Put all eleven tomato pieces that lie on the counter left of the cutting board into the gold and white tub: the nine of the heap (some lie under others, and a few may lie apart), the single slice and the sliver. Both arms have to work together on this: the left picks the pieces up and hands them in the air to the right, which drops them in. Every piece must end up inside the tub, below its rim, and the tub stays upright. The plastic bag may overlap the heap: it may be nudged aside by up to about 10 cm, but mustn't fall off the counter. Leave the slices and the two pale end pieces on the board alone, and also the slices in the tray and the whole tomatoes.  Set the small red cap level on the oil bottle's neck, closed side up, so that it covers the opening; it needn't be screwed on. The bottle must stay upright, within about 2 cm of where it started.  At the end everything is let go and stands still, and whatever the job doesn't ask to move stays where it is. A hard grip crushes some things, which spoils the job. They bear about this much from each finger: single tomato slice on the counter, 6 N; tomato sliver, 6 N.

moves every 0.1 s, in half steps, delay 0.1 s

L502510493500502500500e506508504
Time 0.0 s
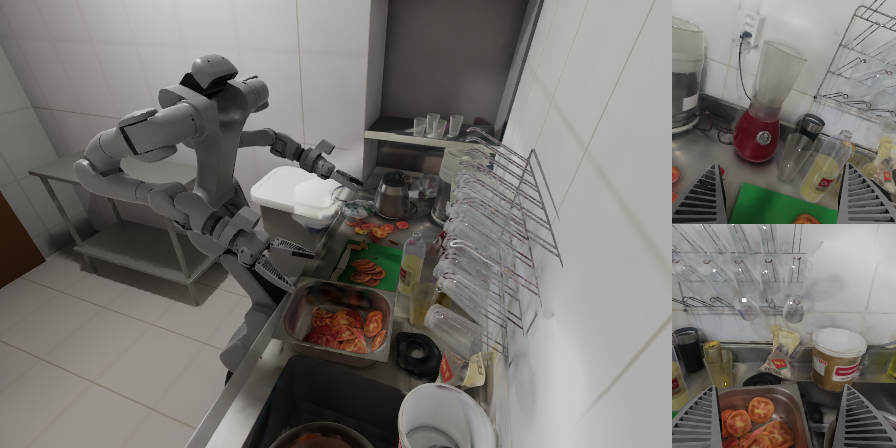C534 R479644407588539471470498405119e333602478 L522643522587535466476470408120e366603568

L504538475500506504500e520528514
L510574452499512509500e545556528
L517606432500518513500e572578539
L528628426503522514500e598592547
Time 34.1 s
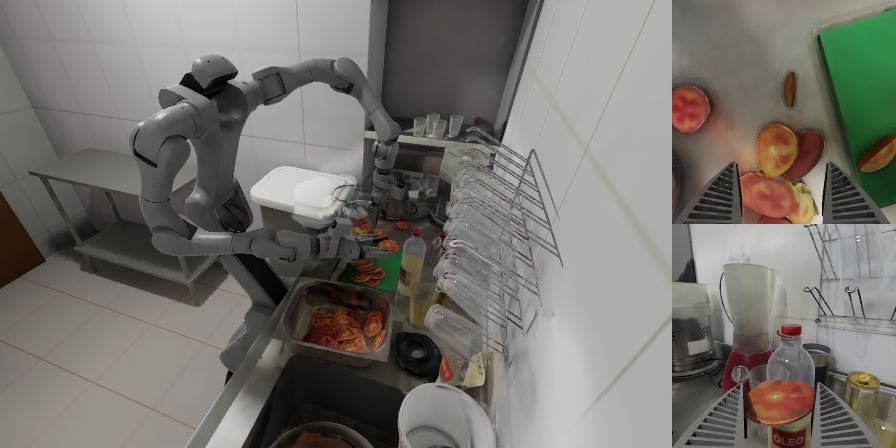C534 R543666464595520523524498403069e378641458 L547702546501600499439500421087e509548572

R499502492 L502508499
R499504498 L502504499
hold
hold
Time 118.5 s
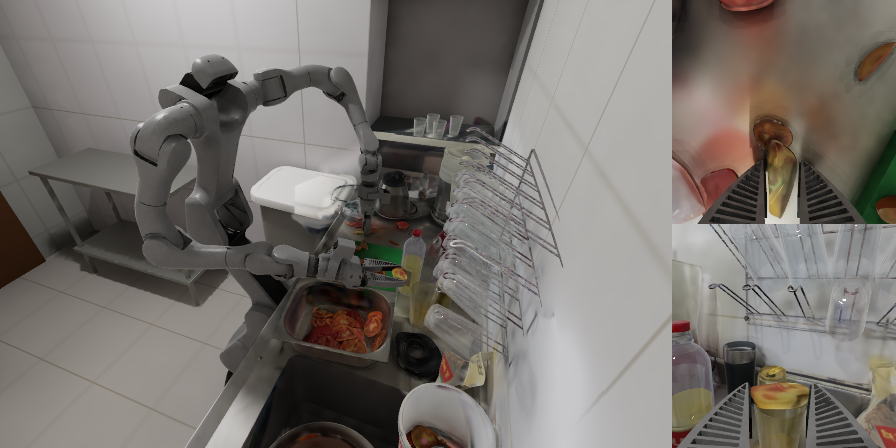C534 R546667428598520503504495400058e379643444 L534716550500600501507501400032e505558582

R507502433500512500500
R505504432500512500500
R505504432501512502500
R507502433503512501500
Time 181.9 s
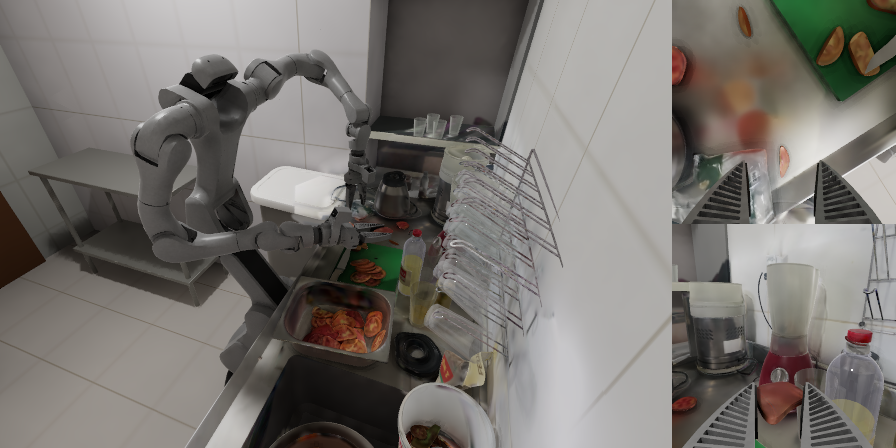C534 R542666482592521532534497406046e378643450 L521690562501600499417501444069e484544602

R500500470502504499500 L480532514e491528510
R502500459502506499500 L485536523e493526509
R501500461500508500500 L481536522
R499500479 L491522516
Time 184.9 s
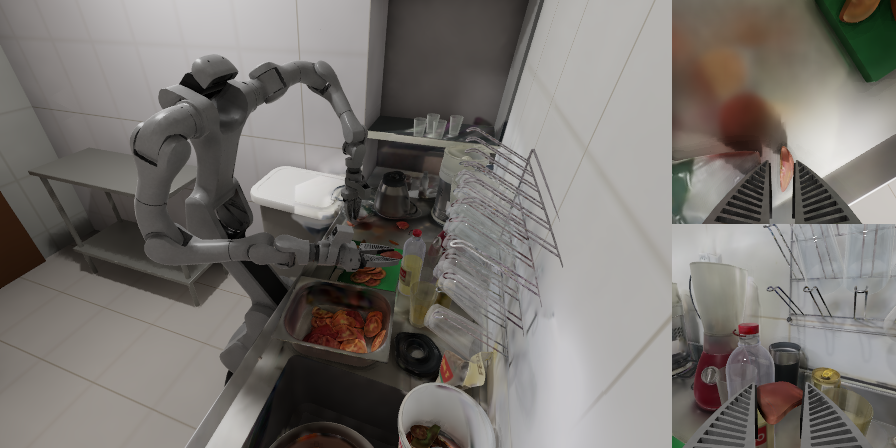C534 R545666449597521514515498401045e377643447 L518711567500600500418500442023e490555600

R504500471500506500500 L491516503
R505500462500506500500 L499512498
R505500462500506500500 L499510496
R504498482 L497506497
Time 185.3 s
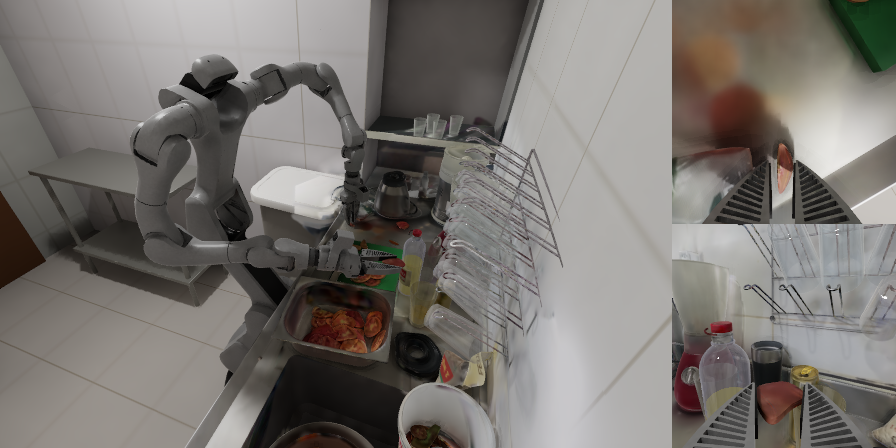C534 R546667442597521510511498401045e378643447 L516714568500600501418500443023e492556598

R504498483500502500500 L497504497
R505496479500504500500 L499502496
R504498482 L500502496
R503500484 L499502496
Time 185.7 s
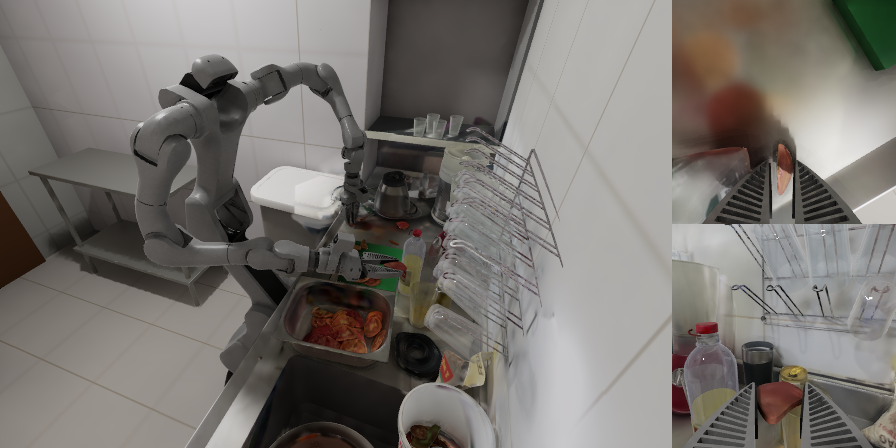C534 R546667438598521508508498400045e379643446 L516715568500600501418500443023e492557598

R504500488500502500500 L498502494
R503500490 L498500494
R503498490500502500500 L499500496
R504498488 L499500496
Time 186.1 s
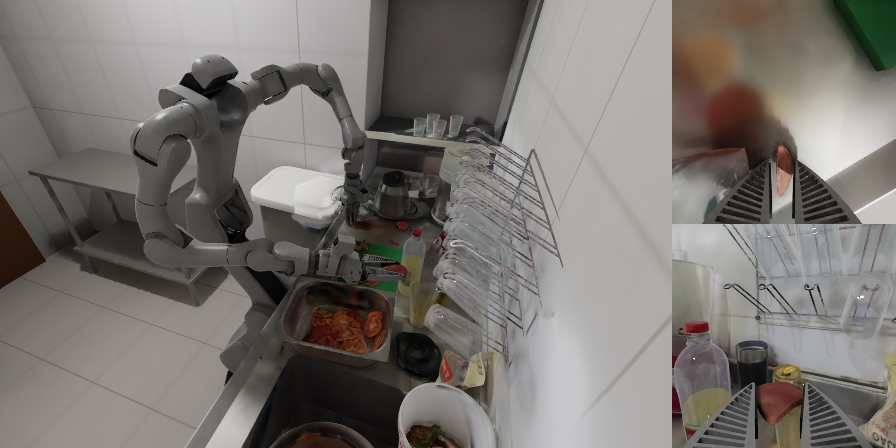C534 R546667435598521506507498400045e379643446 L516716568500600501418500443023e493557597

R503498490 L499502496
R502498495 L499500496
R503496501
R503496501
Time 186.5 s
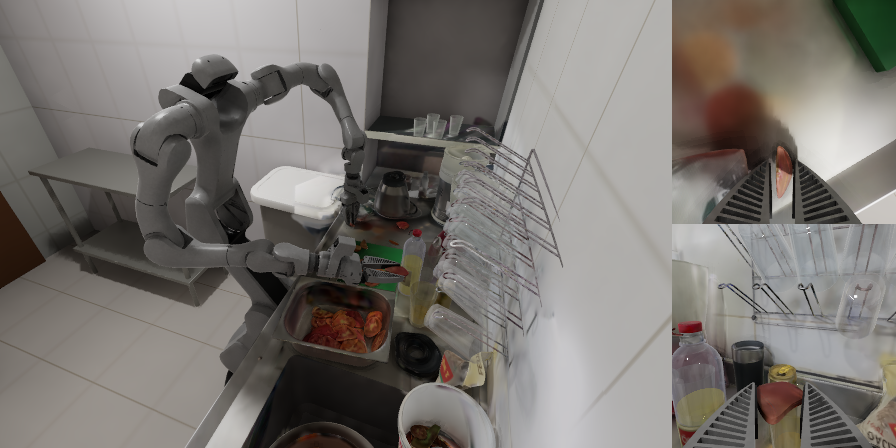C534 R546667433598521506506498400045e379643446 L516716568499600501418500442023e493557597

R503496501
hold
hold
hold
L500500500
L500502500
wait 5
L500502500
hold
hold
hold
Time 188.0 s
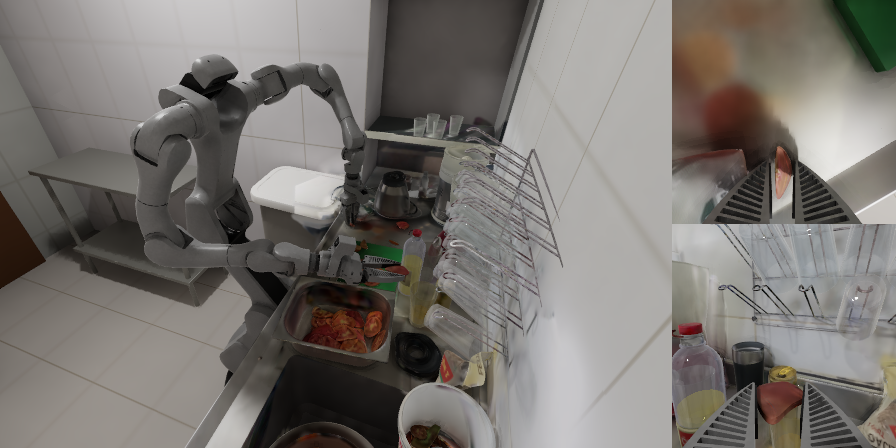C534 R547667433598521506506498400045e379643446 L516716568499600501418500442023e493557597

hold
hold
L500502500
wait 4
R501500474500506500500 L500500500500498500492
R504502447500510500500 L500500500500498500492
R506502436501512502500
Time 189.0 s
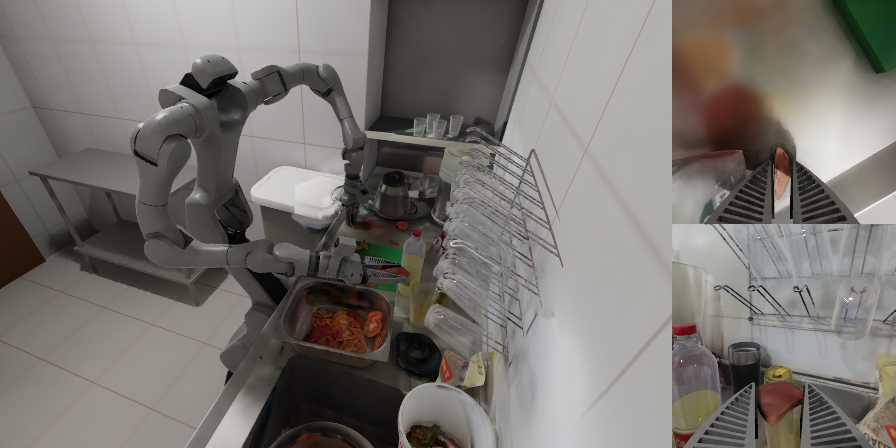C534 R547666430598521504504498400045e380643445 L516716568499600500419500442017e493557597

R506504436501512502500
R506502436500512500500
R505504434500512500500
R505500434500510500500 L500476500
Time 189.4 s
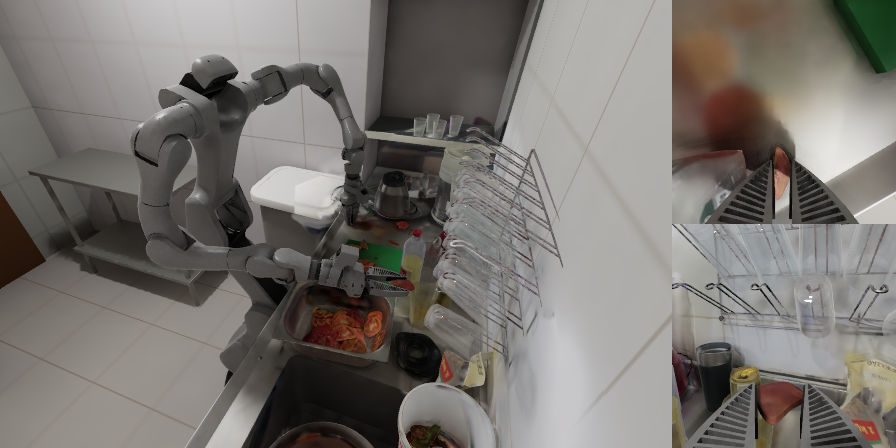C534 R548667417598522496496498400045e383644444 L516717568499600501419500442016e493557597

R506500436500510500500 L500452500
R506504436500512500500 L507434491
R505504434501512502500 L515428482
R505502445502510499500 L521432471e478484515
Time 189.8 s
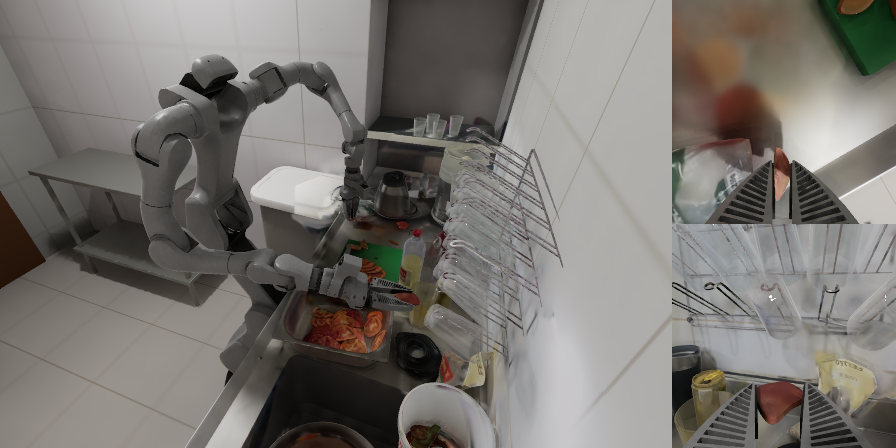C534 R549667404597522488489498401045e386644443 L516707567499600501419500441016e488555601

R504502454500508500500 L527436462e499476498
R505500456500508500500 L518442463
R504498471 L509464479
R502504471500504500500 L513464478502500499500
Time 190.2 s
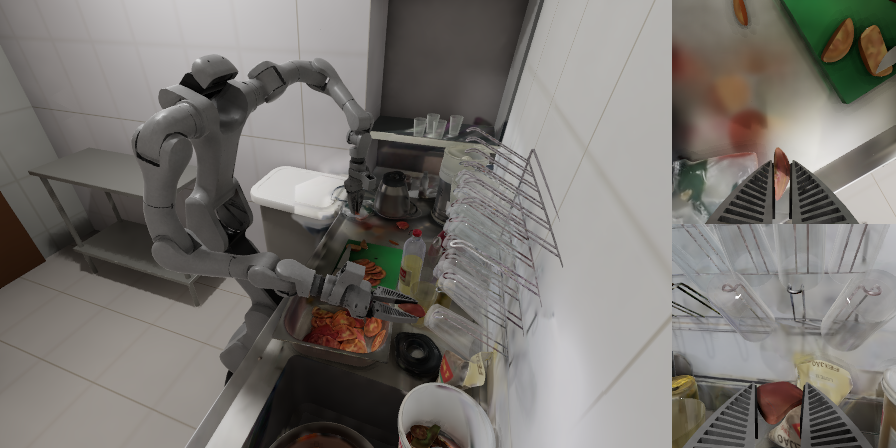C534 R550666395596521483483498401045e389644441 L521695560500600500419500441016e488550601

R501504461500506500500 L516452468
R503500456500508500500 L527442464e524446466
R503498473 L517464483e517456470
R503502473500506500500 L530458478
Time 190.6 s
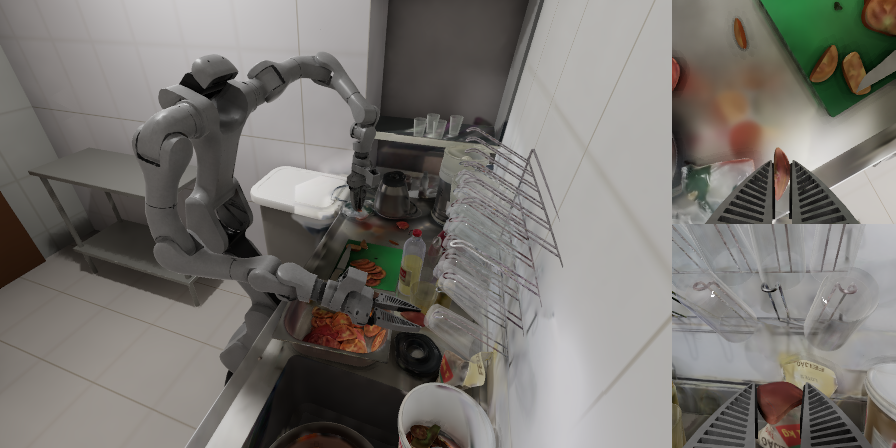C534 R551667388596522480480498402045e391644440 L524687554498600500420499440016e491544596

R502504461501506502500 L528448466499498498500
R502502454500508500500 L530442465
R503502473 L518464485e510462471
R504500471500506500500 L517464483e511460466
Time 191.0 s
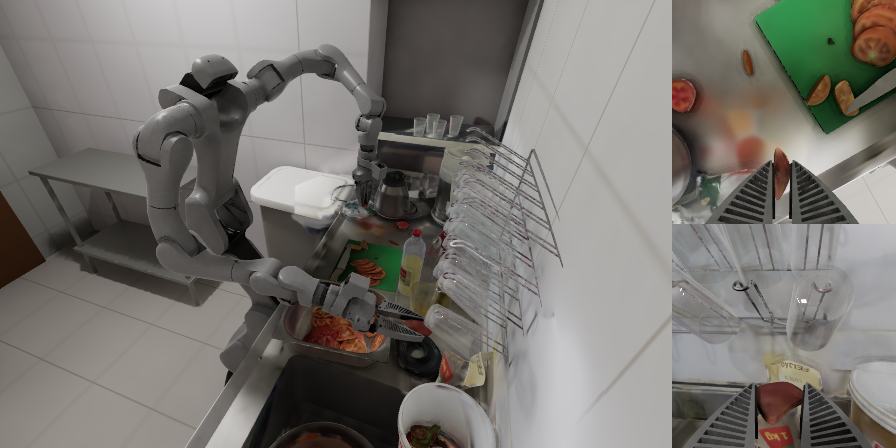C534 R552667381595522476476498403045e394644439 L528678548499600500421499439016e494537591

R503498456500508500500 L527448464
R502502454500508500500 L528446462
R505504449500508500500 L518456474
R505502438500510500500 L516460479503498501500
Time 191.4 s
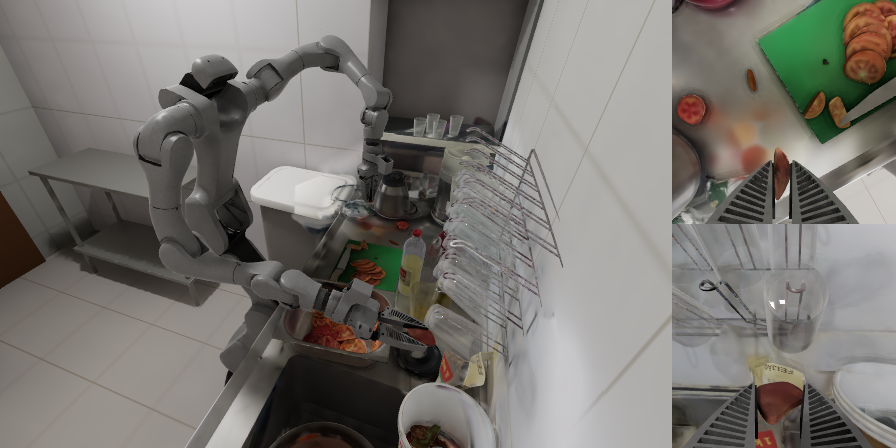C534 R552667374593522472472498404045e397644438 L533669541500600500421500439016e496530585

R507496431500512500500 L507476489
R507496431500512500500 L503492501
R505498434500512500500 L498498505e498484488
R505502434500512500500 L497498503e498482488
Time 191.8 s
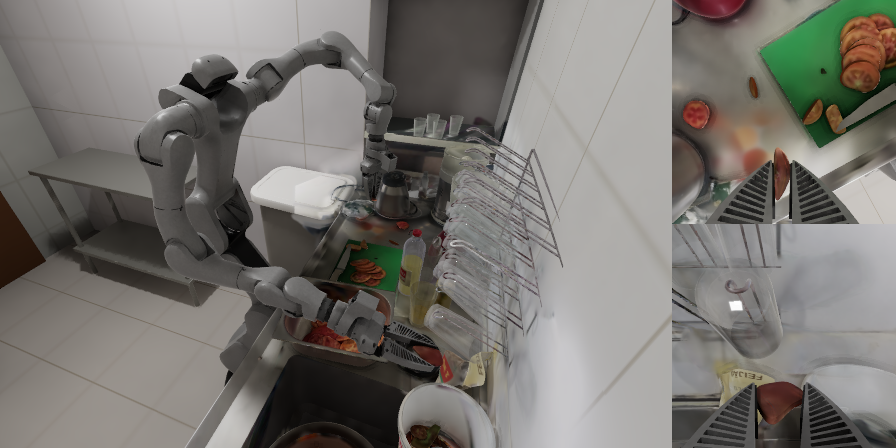C534 R554667360591523465464498407045e403644435 L535665540499600501421500438016e496527581

R505500434500510500500 L502494495
R507496433499510498500 L499498496
R507494431499512498500 L496500501
R507494431499512498500 L496500501
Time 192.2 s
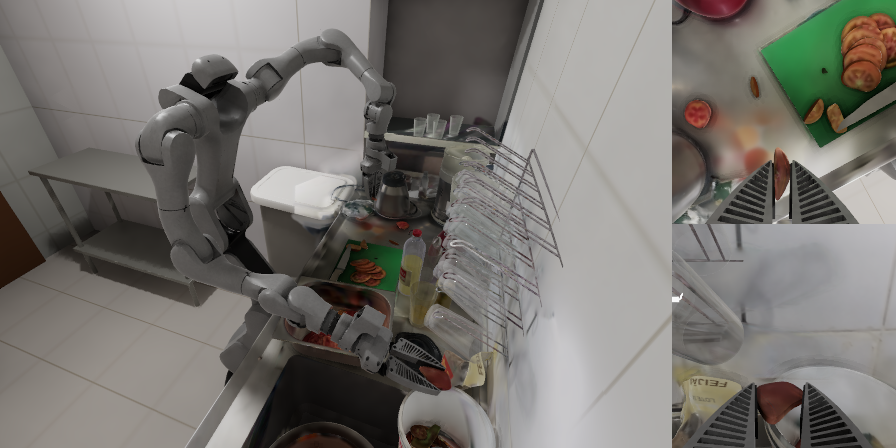C534 R555668347588523458457498410045e409642431 L535665539500600501421500438016e496525580

R507494431499512498500
R507494431500512500500
R506494440500510500500
R504494447500508500500
